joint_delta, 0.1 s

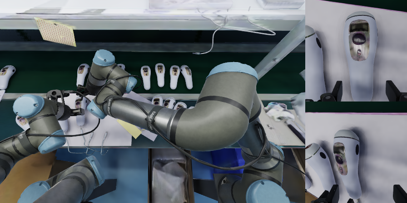R joints -29 -134 -70 -42 112 59, 436 339 113, -13 49 -86, 7 -86 -50, 77. L joints -59 -70 -150 -32 85 19, 364 413 85, 33 6 -94, 17 -99 0, 66. Camera 77 4 757, 48 -1 -88, 0 -100 1

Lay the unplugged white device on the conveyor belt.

R501526433583481537501 L502463494559491499505
